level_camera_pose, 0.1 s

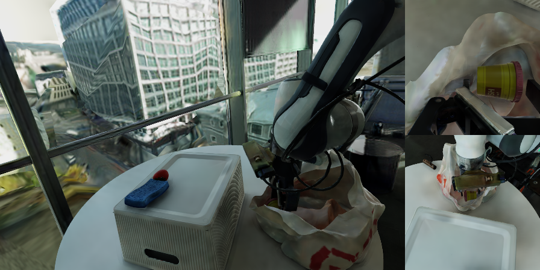R 171 410 493, -9 100 2, -1 -2 100, 68. Camera 498, -4 34 94, 99 11 0
R543602373491600502499498600068

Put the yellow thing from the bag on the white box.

R541605374490599503499497600068
